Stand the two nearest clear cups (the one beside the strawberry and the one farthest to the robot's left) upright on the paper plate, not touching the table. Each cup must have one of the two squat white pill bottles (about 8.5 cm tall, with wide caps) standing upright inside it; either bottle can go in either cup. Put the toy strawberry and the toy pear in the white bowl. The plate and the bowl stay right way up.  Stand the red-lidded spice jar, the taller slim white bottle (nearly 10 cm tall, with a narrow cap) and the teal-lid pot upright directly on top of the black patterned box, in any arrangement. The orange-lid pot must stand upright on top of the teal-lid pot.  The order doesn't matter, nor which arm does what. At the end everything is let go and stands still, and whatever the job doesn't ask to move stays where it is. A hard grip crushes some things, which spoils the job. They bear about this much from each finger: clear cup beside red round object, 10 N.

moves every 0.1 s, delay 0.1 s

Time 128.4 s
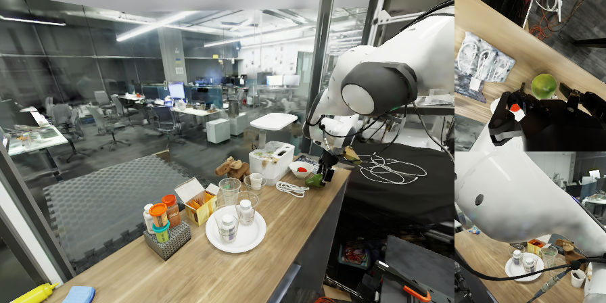C524 R606630444486598512475508404082e580503343

R500503506502500501460
R500503503501500500460
R500502501501500500460
R500502499500499500460
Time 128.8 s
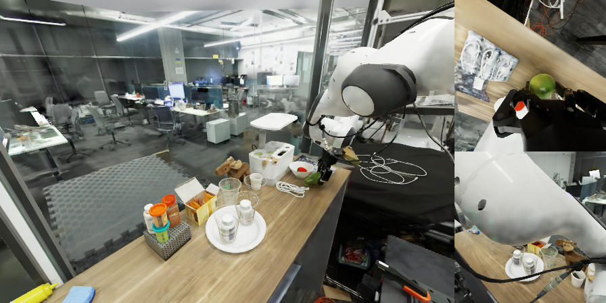C524 R606631446485598514474509404061e581504343

R500502498500499500460
R502493494500499500460
R504484490500499500460
R506469486
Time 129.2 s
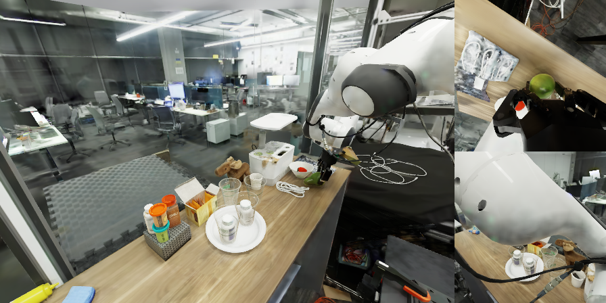C524 R606631446485598514474510404061e581503343

R507454482
R501445489
R493442494
R484449504497504503490
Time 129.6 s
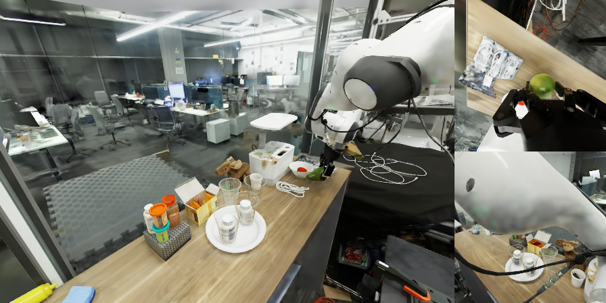C524 R607621447486598517475513404061e581499341

R480458512496511505490
R478470521496517507490
R478479528496521508490
R479492529496522508490
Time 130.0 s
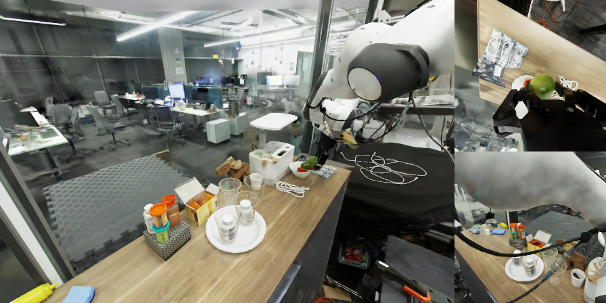C524 R602612453483597518464511407061e581496340

R481502529496521508490
R486507521496515506490
R489514513496511504490
R492516507497509503490
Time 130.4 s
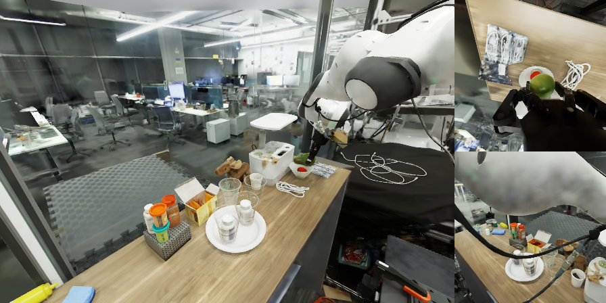C524 R596613461480596520446507416061e582501343

R493516503498508503490
R494512502498506503490
R496509502499504502490
R498505503499503501490
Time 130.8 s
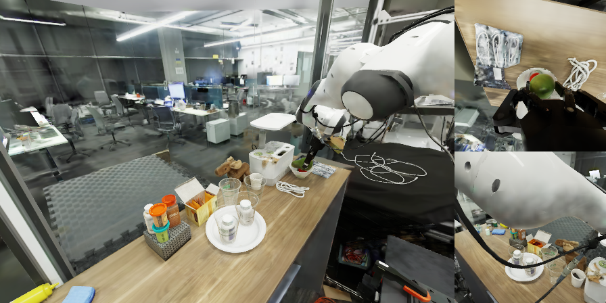C524 R594619461479596520442504419061e581506344

R498504503
R498503503
R497505502
R497506501
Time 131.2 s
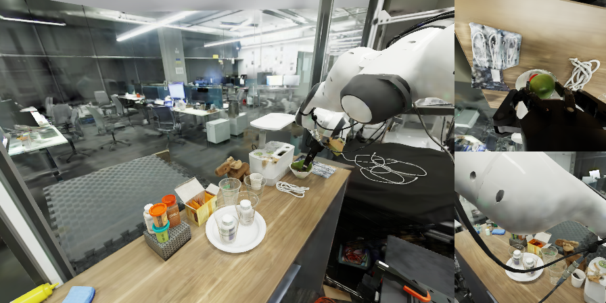C524 R594620461479596520441503419061e582507345

R498505501
R498504500
R498504500
R498504500
R498504500
R498504499
R498504499
R498504499
R498503499500501500515
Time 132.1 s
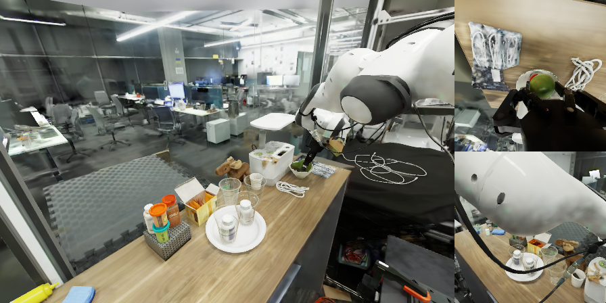C524 R594621462478596520441504420061e582508345

R498502499500501500515
R498502499499501500515
R499501499499501500509
R502488499
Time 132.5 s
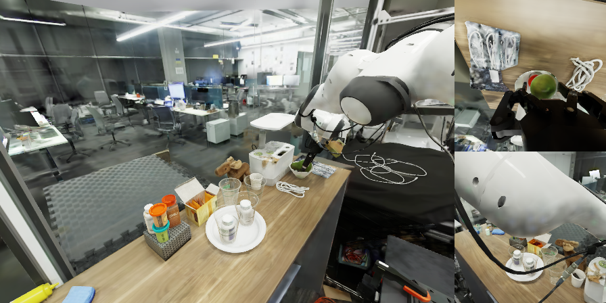C524 R594622461478596520441503420076e582508345

R504477498
R508461495
R511448491
R512443484
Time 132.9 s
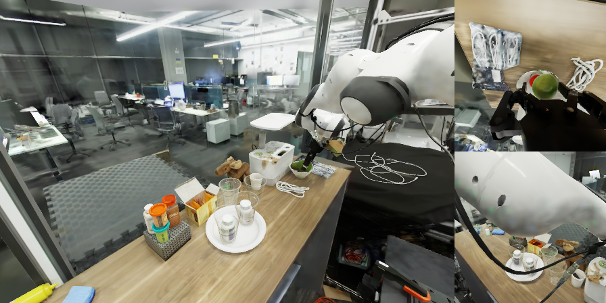C524 R595618463479595522440505420076e582506344

R512444476
R510460472497499501500
R508476470496499501500
R508489471496499500500
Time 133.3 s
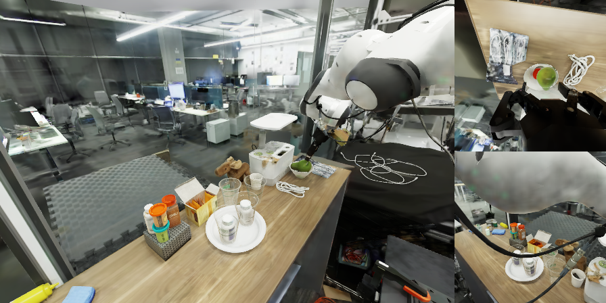C524 R598608463479595524439506421076e582500342

R508495472496498500500
R508496475496498499500
R505493479497498500500
R503490482498498500500
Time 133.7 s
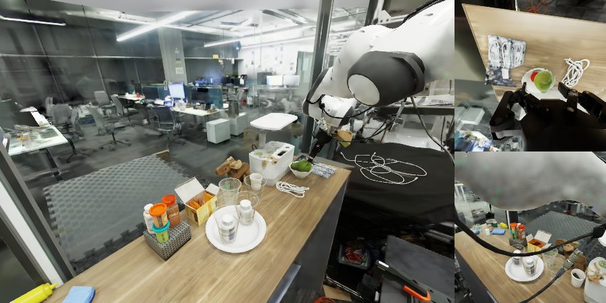C524 R600609459479595522439505421076e582498342

R501488484
R501487485
R501487485
R501487485
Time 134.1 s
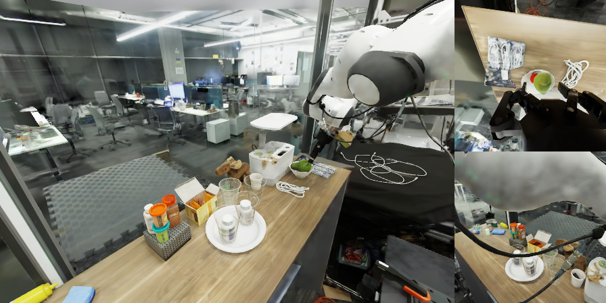C524 R600609458479595522439504421076e582497341

R501489486
R501492488
R501496491
R502500495
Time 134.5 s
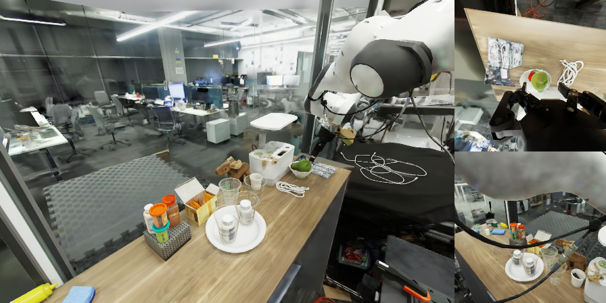C524 R600606456479595521440504420076e582494339

R502503498
R501503501
R500503503
R500502504
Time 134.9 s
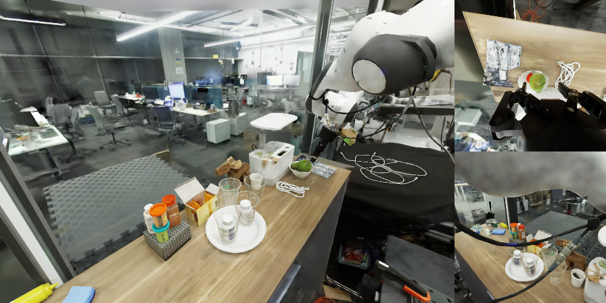C524 R600606454478595520440503420076e582493339

R500502504
R500502504
R500502504
R500502504
R500502504
R500502504
R500501503
R501501503
R501500502
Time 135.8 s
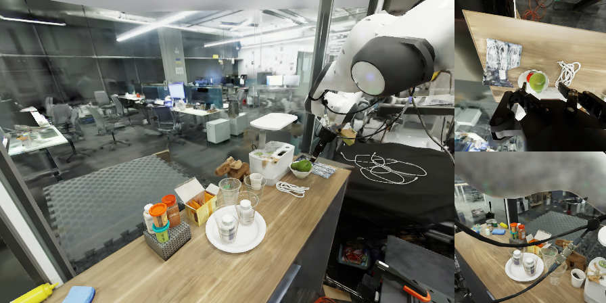C524 R600606454478596520441503420076e582494339

R502500501
R501499501
hold
hold
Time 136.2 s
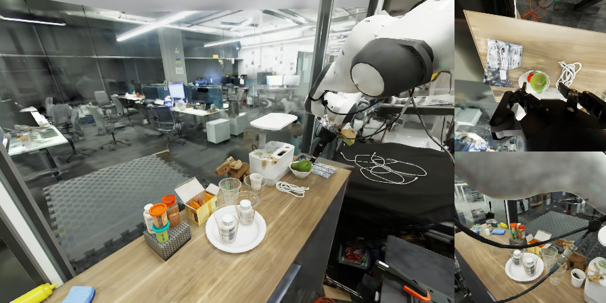C524 R601606455479596520441504420076e582494339

hold
hold
hold
hold
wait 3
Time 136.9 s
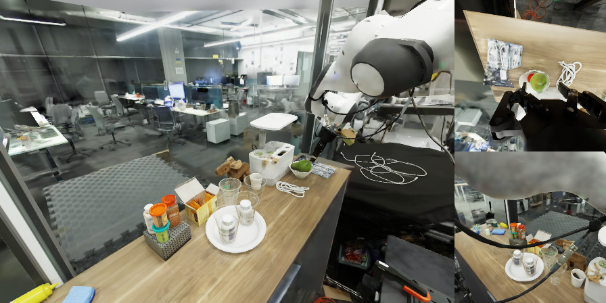C524 R601606455478596520440503420076e582494339

hold
hold
hold
hold
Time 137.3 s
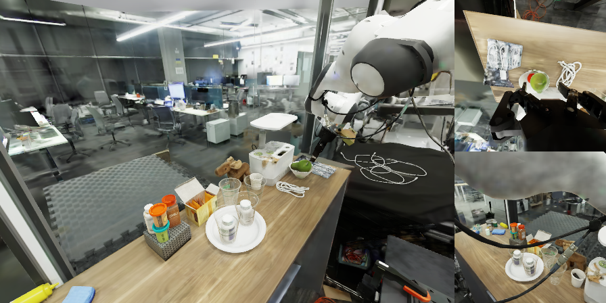C524 R601606455478596520440503420076e582494339

hold
hold
hold
hold
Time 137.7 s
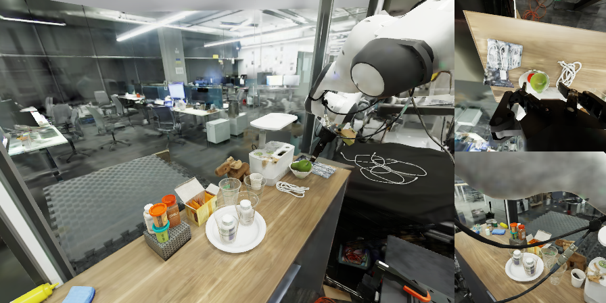C524 R601606455478596520440503420076e582494339

done
